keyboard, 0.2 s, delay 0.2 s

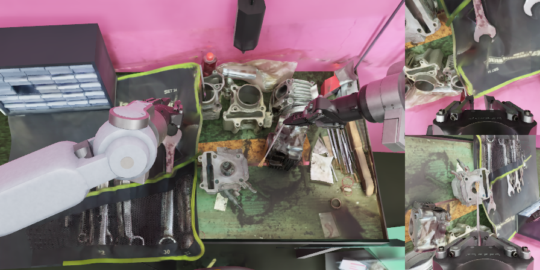R 183 691 324, -63 76 15, -76 -65 10, 4. L -65 716 388, 18 72 67, -97 0 26, 19. Camera 918, 0 92 39, 100 0 0

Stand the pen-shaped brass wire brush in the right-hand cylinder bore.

R> a13 r9 w36 i15 q6 l5 x4
